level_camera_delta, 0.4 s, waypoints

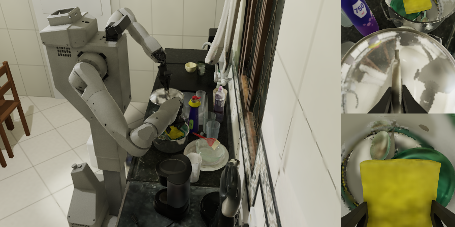R 14 1185 1551, -9 99 14, 85 1 52, 70. L -24 1051 1822, 20 81 -55, -94 0 -33, 13. Camera 1281, 0 56 83, 100 0 0

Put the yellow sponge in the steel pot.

R502505500501499500494 L500500500500500500487
